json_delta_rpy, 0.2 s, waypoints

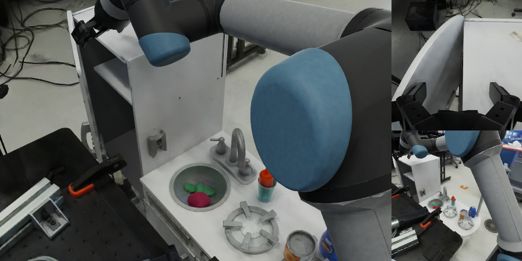R 902 100 407, 64 6 -77, 10 -100 0, 85. Camera 118 403 914, 58 -41 -70, -58 -81 0

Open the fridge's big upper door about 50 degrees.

{"arm": {"position": {"x": 11.0, "y": 37.7, "z": 0.3}, "rotation": {"roll": 0.2, "pitch": 0.4, "yaw": -0.4}}}
